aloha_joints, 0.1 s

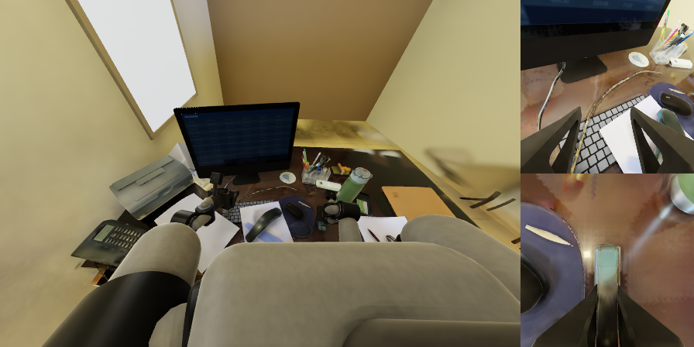R joints 30 5 9 -131 6 77 4, 403 -254 35, 41 -9 -91, -22 -98 0, 18. L joints 36 46 11 -142 42 31 -6, 453 177 164, 78 -42 -46, -36 -91 21, 57. Torso joints 709. Base. Camera 62 60 683, 70 -1 -72, -1 -100 1
[0.620, 0.798, 0.193, -2.474, 0.730, 0.543, -0.111, 0.64, 0.520, 0.085, 0.161, -2.294, 0.097, 1.342, 0.076, 0.20, 0.709, 0.000, 0.000, 0.000]

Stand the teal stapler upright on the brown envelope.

[0.620, 0.798, 0.193, -2.474, 0.730, 0.543, -0.111, 0.65, 0.546, 0.138, 0.165, -2.424, 0.129, 1.408, 0.049, 0.06, 0.709, 0.000, 0.000, 0.001]
